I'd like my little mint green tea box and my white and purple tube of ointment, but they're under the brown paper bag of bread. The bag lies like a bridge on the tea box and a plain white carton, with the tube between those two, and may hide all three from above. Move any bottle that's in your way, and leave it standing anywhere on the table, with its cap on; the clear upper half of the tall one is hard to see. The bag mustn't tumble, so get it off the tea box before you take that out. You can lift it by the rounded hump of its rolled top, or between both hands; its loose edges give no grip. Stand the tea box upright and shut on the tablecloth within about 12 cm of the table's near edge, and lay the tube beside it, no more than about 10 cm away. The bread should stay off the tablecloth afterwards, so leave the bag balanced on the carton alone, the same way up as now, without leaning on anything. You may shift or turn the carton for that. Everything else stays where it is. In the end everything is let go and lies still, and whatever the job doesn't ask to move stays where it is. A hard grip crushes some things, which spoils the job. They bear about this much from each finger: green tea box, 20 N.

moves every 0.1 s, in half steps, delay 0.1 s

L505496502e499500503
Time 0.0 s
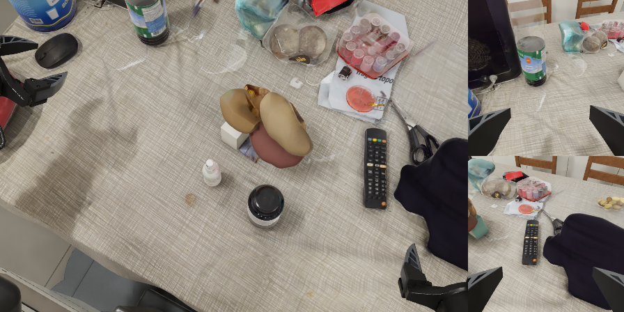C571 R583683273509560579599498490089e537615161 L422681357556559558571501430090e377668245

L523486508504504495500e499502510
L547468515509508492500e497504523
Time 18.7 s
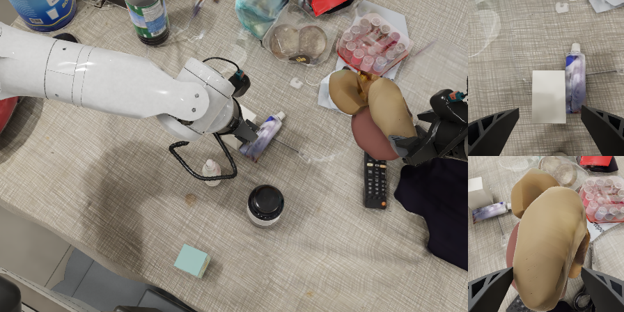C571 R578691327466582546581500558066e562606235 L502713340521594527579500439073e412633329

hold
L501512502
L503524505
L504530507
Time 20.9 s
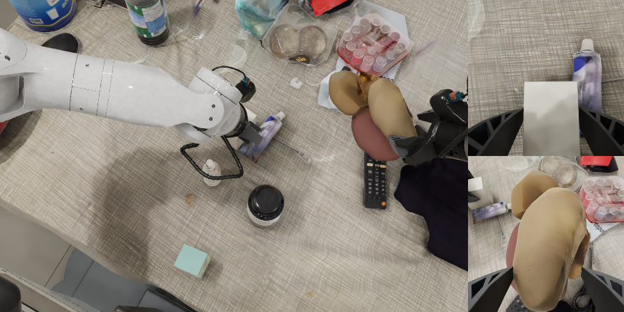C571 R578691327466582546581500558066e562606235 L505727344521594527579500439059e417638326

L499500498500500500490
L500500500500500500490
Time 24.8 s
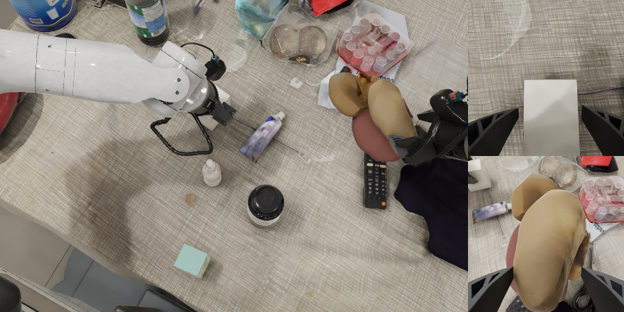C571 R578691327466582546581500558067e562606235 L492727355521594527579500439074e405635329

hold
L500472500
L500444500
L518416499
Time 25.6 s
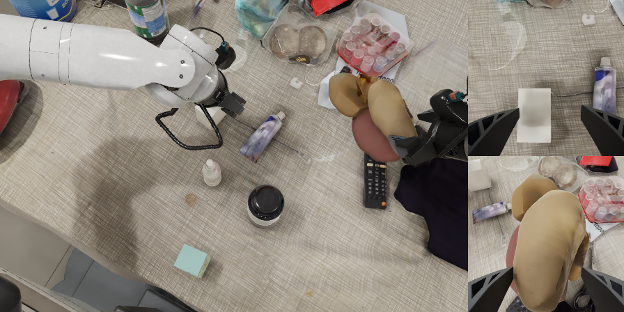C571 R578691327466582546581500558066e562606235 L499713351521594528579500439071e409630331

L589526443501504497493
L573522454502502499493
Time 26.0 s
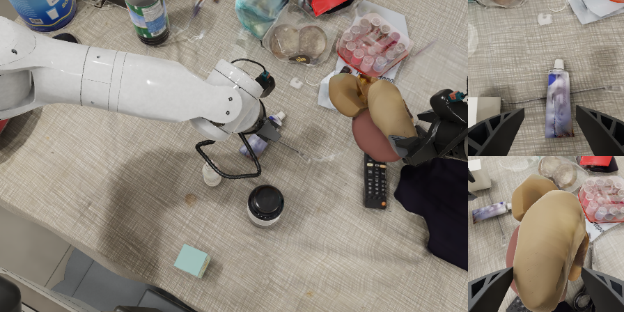C571 R578691327466582546581500558066e562606235 L515717341522593528578500437061e423634326

L511502491
hold
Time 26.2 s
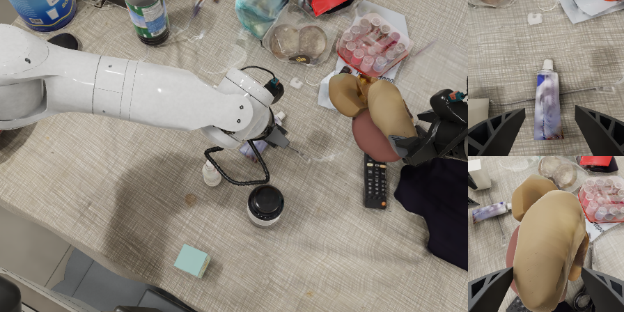C571 R578691327466582546581500558066e562606235 L517718340522593528578500437060e426636324

hold
L504508507500502500500
L507518512
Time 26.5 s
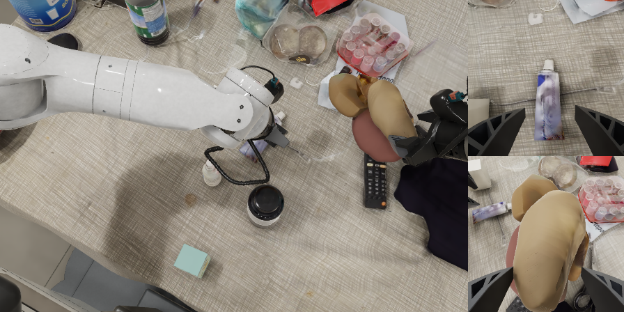C571 R578691327466582546581500558066e562606235 L517718340522593528578500437060e426636324

L508526514500504500500
L509526511500506500500
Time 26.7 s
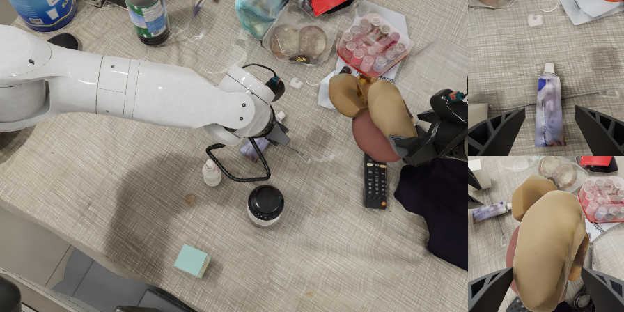C571 R578691327466582546581500558066e562606235 L518720342523593527577500436060e427636323

L506526510
L507526508
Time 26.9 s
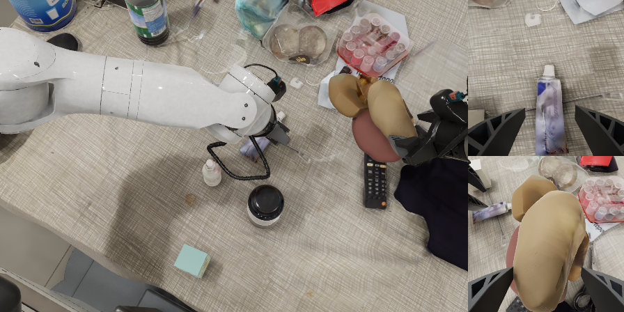C571 R578691327466582546581500558066e562606235 L519723343524593527576500435060e428637323

L507528505
L507528505
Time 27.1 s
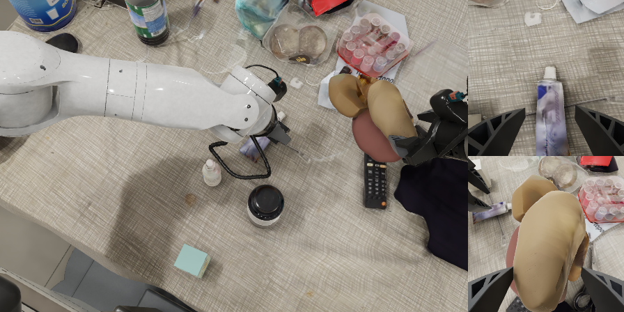C571 R578691327466582546581500558066e562606235 L520725344524593527576500435060e430637321

L506530506
L504518502
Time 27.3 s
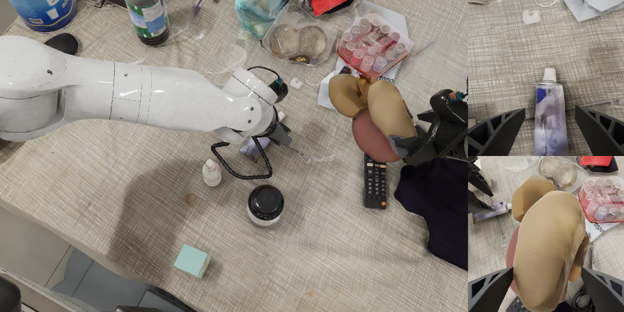C571 R578691327466582546581500558066e562606235 L521728345524593527576500435060e431638320

L504518502
L507522505
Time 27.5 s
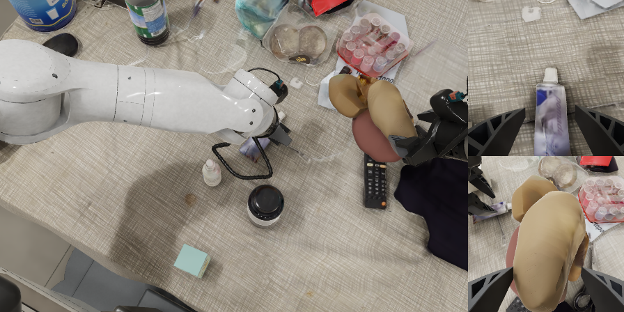C571 R578691327466582546581500558066e562606235 L521730345524593527576500435060e432639319

L505524504
L505522502
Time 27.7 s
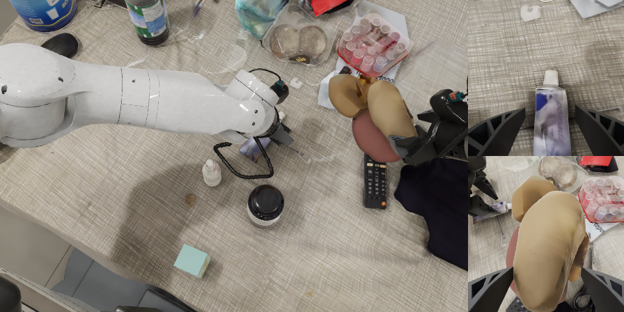C571 R578691327466582546581500558066e562606235 L522732346524593527576500435060e434639318

L505520502
L503512501500502500494
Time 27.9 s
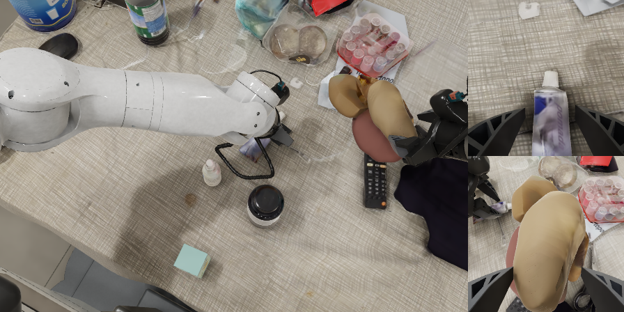C571 R578691327466582546581500558066e562606235 L522734346524593527576500435060e435640317

L502504499500502500494
L500500500500500500488
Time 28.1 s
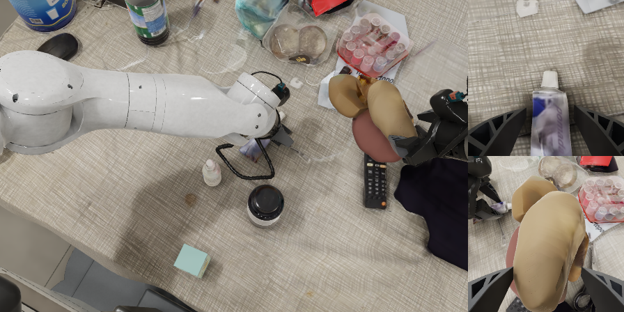C571 R578691327466582546581500558066e562606235 L522735346524593527575500434056e436640316

L500500500500500500488
L500500500500500500488
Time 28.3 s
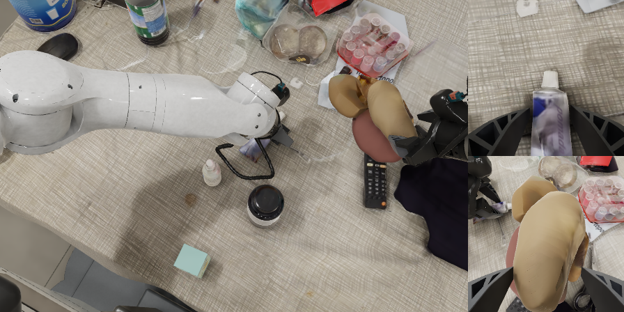C571 R578691327466582546581500558066e562606235 L522735346524593527575500434048e436640316

L500500500500500500488
L500500500500500500488
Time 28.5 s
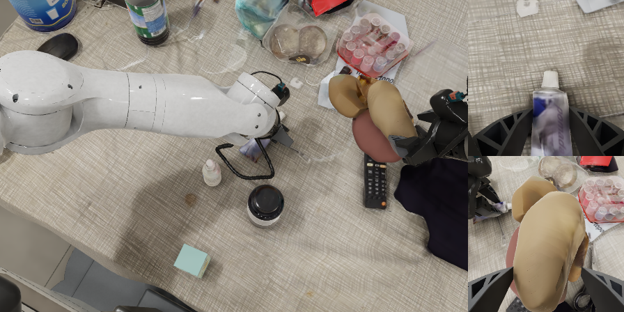C571 R578691327466582546581500558066e562606235 L522735346524593527575500434040e436640316

L500500500500500500488
L500500500500500500488
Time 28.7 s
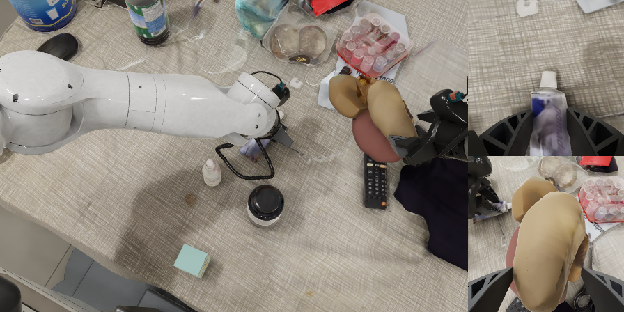C571 R578691327466582546581500558066e562606235 L522735346524593527575500434036e436640316

L500500500500500500494
L500500500500500500494
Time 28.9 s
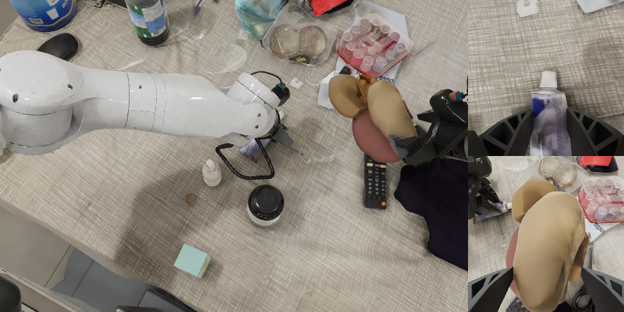C571 R578691327466582546581500558066e562606235 L522735346524593527575500434036e436640316

L500486500500500500494
L500472500500500500504
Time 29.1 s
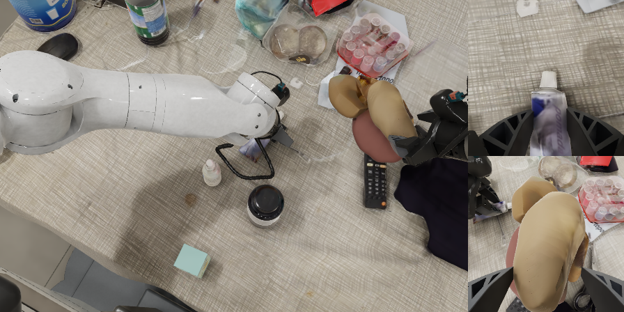C571 R578691327466582546581500558066e562606235 L522735346523593527575500434036e436640317

L504444502
L504428502
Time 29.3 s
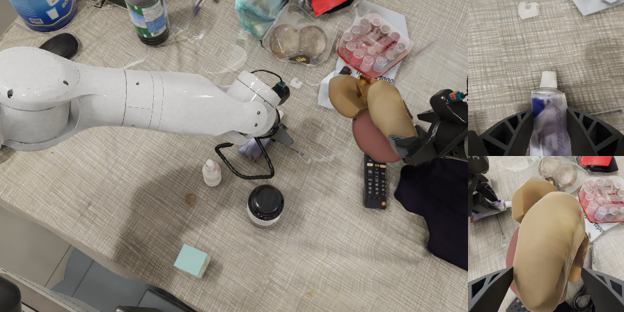C571 R578691327466582546581500558066e562606235 L522733346523594527575500434036e435639317

L505450504
L503480505
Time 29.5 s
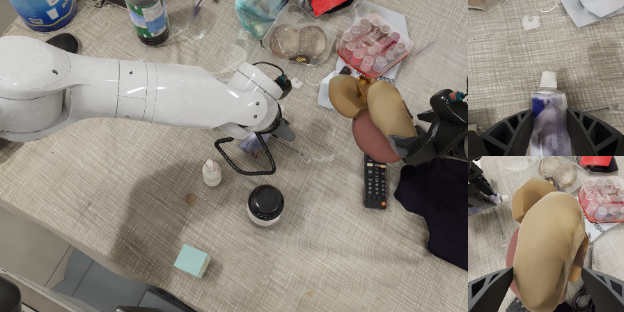C571 R578691327466582546581500558066e562606235 L522726346523594527576500434036e433637320

hold
hold
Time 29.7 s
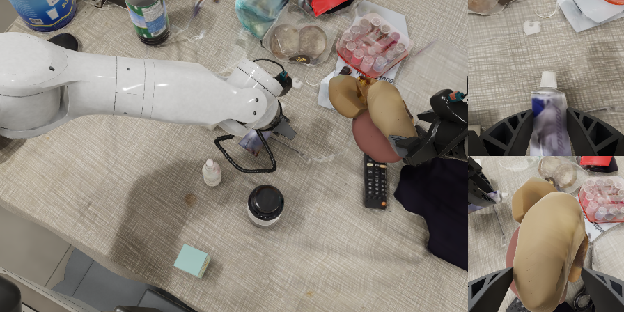C571 R578691327466582546581500558066e562606235 L522725346524593527576500434036e432636321

hold
L487472493
L472446486500498500500
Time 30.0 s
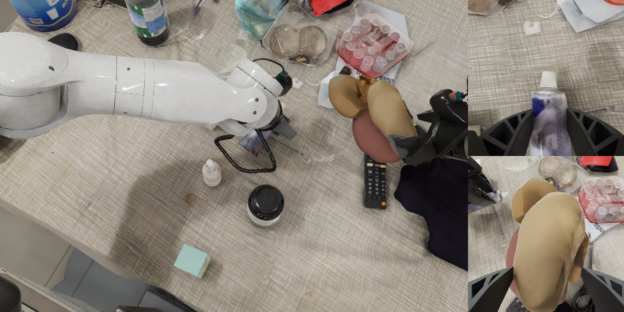C571 R578691327466582546581500558066e562606235 L521724346523594527575500434036e431636321

R478500506500498500490 L458418482502496499500
R456502511503496501490 L446402478502496499500
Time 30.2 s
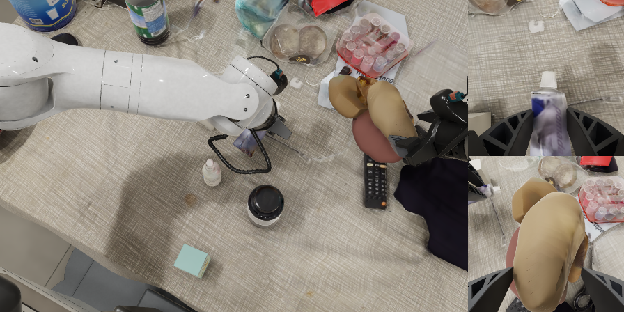C571 R578691327466582546581500558066e562606235 L518717344522594527576501435036e427635324

R427502518505492504490 L436404467501496497500
R413502521506490506490 L429414460501496497500
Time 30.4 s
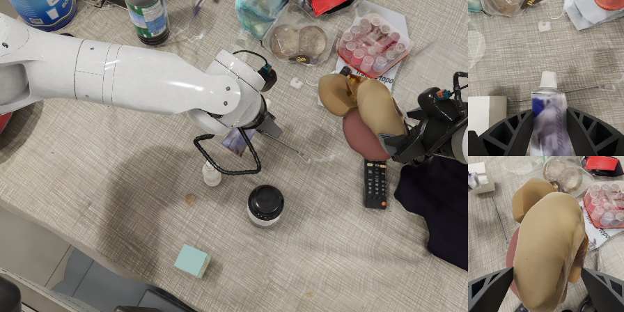C571 R574691328466581547580500559066e562606235 L513710341522594528577501436036e422633327

R403502527506488506490 L420442440499496498500
R402502526506488506490 L414462429499496498500
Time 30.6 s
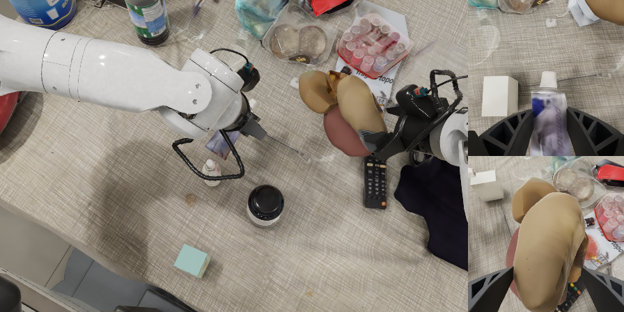C571 R563692331462580547578500563066e562606234 L504700336522593528579500438036e412630330

R397504526506488506490 L410490418500496500500e442480512
R397504526506488506490 L412508414e452478509
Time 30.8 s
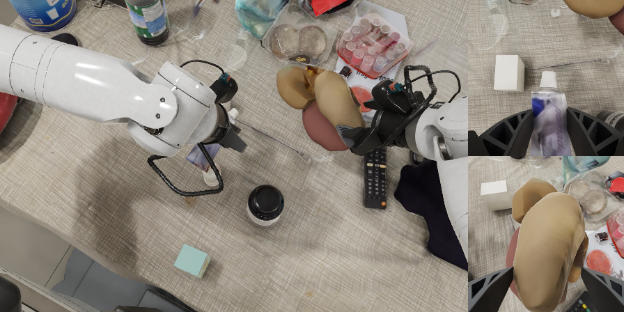C571 R553692334459578547575500566066e562606235 L495696328522593529580500440036e405629331

R396504524506488506490 L416526416501498502500
R398504523506488506490 L424540419500496500500
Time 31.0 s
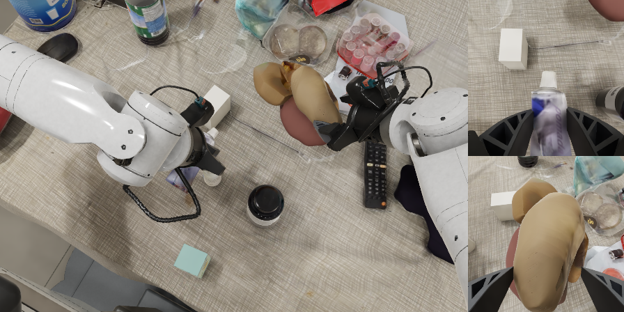C571 R543693336455576547573500569066e562607237 L487698319522593530581500441036e401628332

R398504523504488507490 L433568414497496502500e489518493
R397504526506488506490 L440584419e505522493
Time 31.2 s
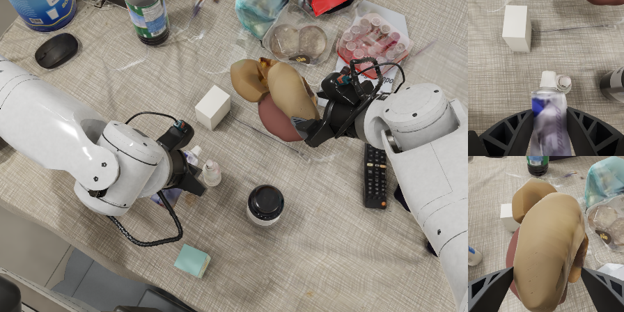C571 R536693338453575547571500571066e561607239 L481700313522593530582500443036e398630331

R400504527506488506490 L452592428501500502500
R403504523506488506490 L460600429499498503500
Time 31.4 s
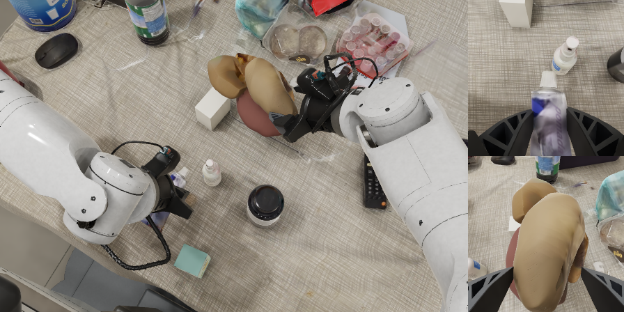C571 R523694342449572546567500574066e560609243 L474711304521593531583500444036e399633330

R423502518505490504490 L465596435498498504500
R439502514503492505490 L472586447e520538479
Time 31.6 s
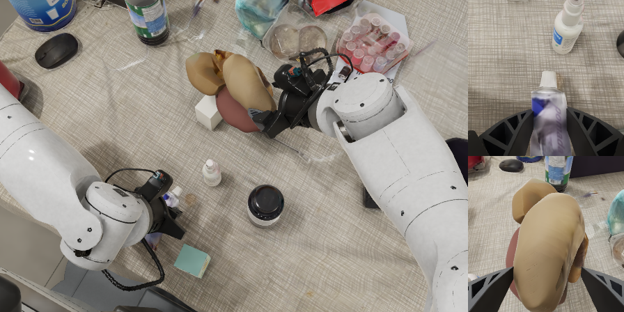C571 R514694344446571546564500577066e558610246 L470721298520593531584500445036e400638328

R459502512502494503490 L483566466498498501500e521520488
R468500509 L491548484
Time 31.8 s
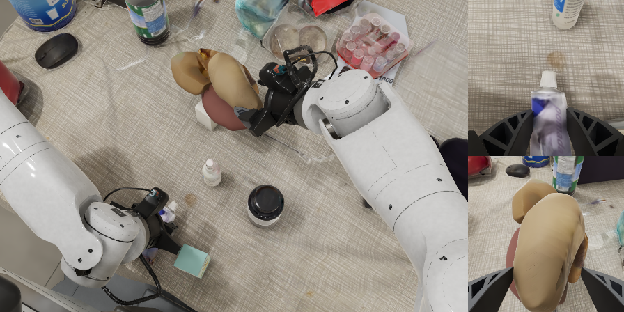C571 R509695345443569545562500578066e557611248 L468729293519593530584500446036e402641326

R479498507503498501490 L500532496
R482500505 L498524497
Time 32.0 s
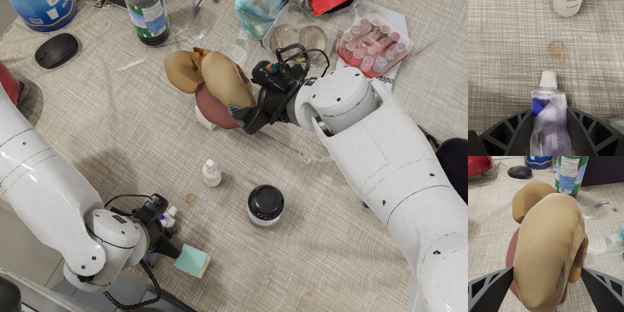C571 R506695346443569544561500579066e556611250 L467733292519593531584500446036e403643325

R489500501 L501512497500500500518
R496498500 L499504498500500500518e508494502
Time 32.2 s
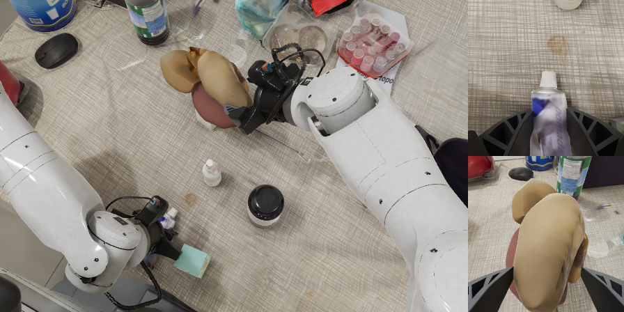C571 R505695346443569544561500579066e556611250 L467735292519593531584500446038e403644324

L502502499500500500511e507494505
hold
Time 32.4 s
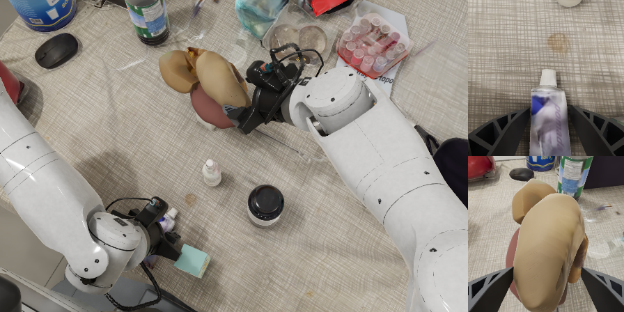C571 R504695346442569544561500579066e556611250 L467735292519593530585500447052e404643324

hold
hold
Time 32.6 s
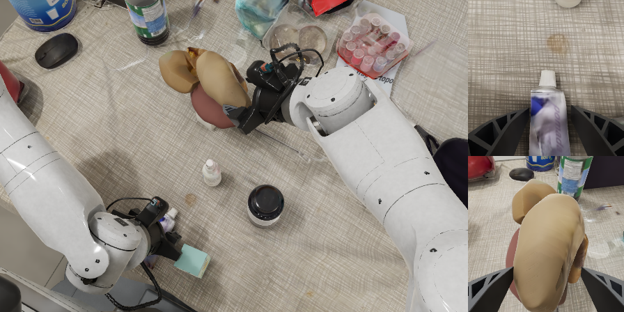C571 R505695346442569544561500579066e556611250 L467735292519593531584500446052e404643325

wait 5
R499508503502500503490 L500476500
R499518503505500504490 L500450500
R499524498 L498422508
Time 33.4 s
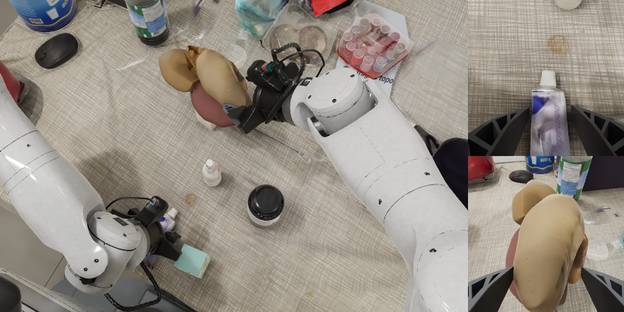C571 R505695347442567546561499579066e556612250 L467732292518593530584501446052e404642325

R498522497501500502490 L495406516
R499518498 L493418529e488432532
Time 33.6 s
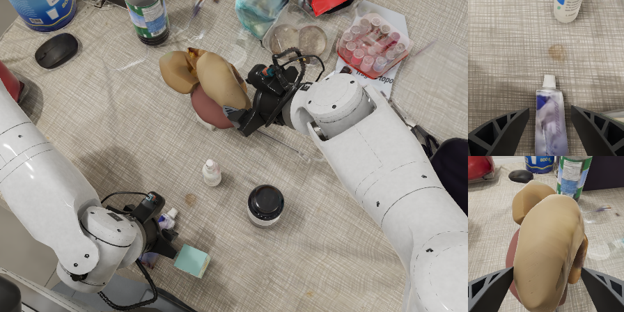C571 R504697347441566546561499579066e556614250 L466724292518594530584501446052e403638328

R499518498 L493438536e485430531
R499514498 L493456536
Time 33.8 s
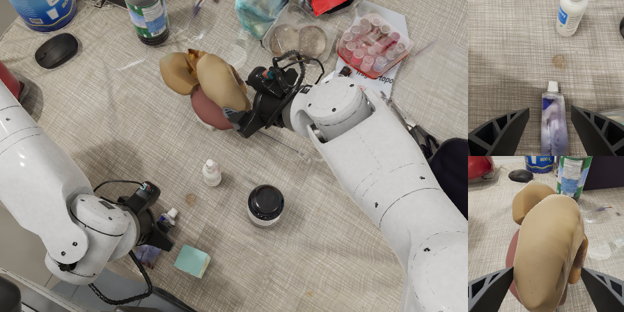C571 R504699347441566546561499579066e556614250 L466717295518594530584500447052e402632330

R499514498 L494468526
R501512497 L497478515
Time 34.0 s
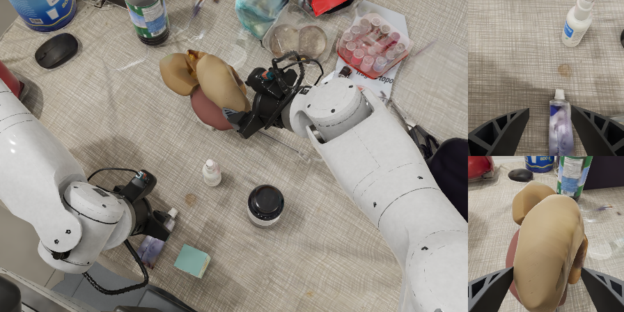C571 R504699347441566546561499579066e555615251 L465713298519593530584501446052e400628332

R499512498 L497484511e507458512
R499508498501500502524 L498492505e511464512
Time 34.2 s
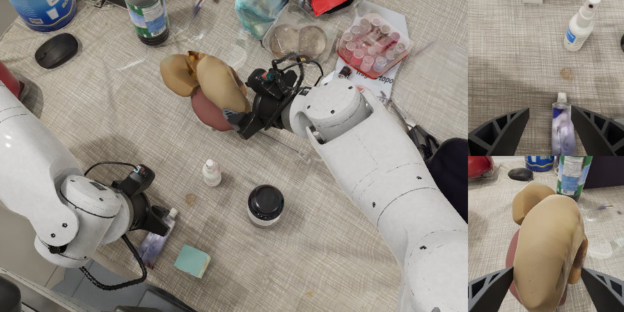C571 R504700347441566546561499579066e555615251 L464711299519594530585500447052e399625333

R499506498501500502524 L501494506
R502506499500500500520
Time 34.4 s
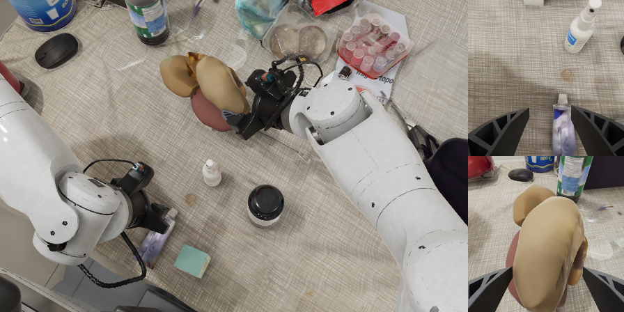C571 R504701347440565547561499579078e555616251 L464710300519593531585500447052e401622334

R502504499
R501504497
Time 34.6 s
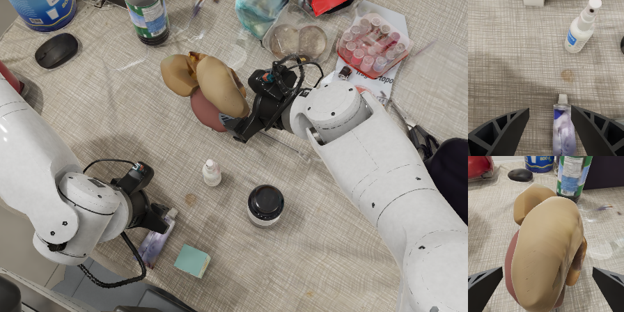C571 R504701347440565547561499579089e555616251 L464710300519593531585500447052e401622334

R501504497
R501504497
R499504498
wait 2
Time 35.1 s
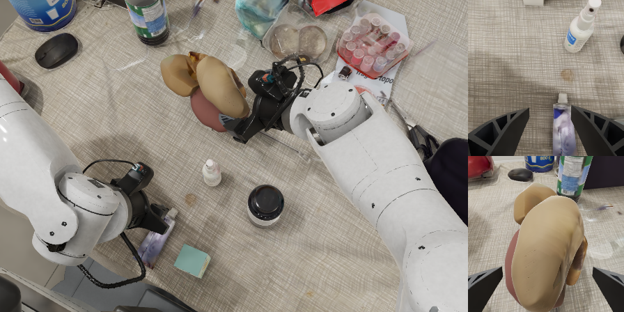C571 R504701347440565547561499579089e555616251 L464710300519593530584500446052e401622334

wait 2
R513486490
R525472479
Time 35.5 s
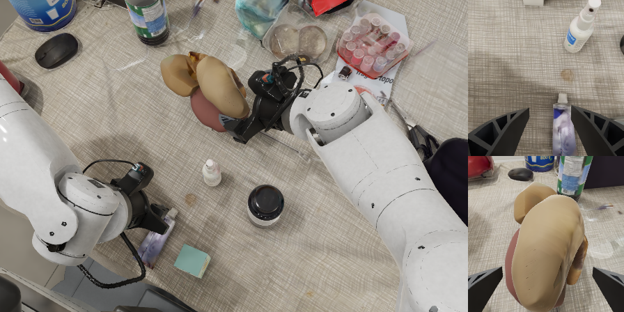C571 R504701346440565547561499579089e555616250 L464710300519593530584500446052e401622334

R549448465
R561434454
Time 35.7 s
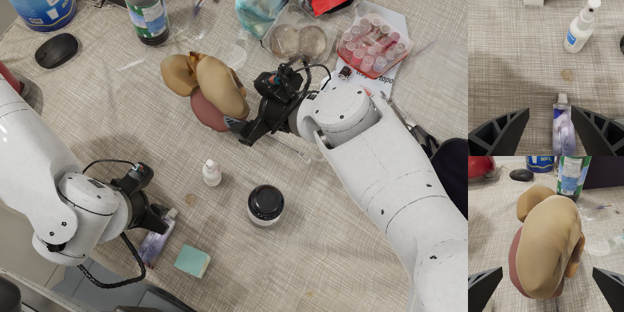C571 R508697343440565546561499579089e557613247 L464710300519593530584500446052e401622334

R560436459
R547446465
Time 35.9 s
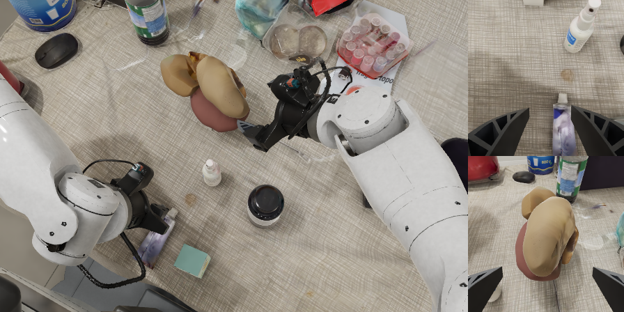C571 R514691339440565547561499579089e560610240 L464710300519593530584500446052e401622334

R523472480
R509490495
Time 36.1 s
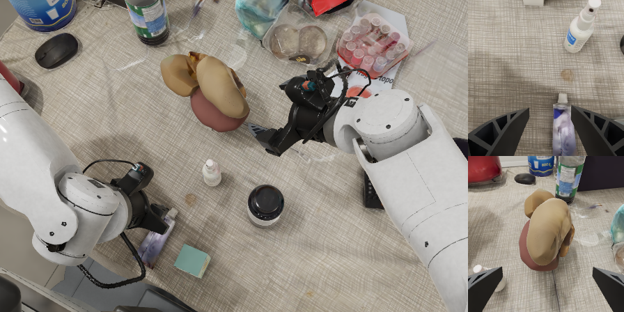C571 R518686336440565547561499579089e562607236 L464710300519593530584500446052e401622334

hold
hold
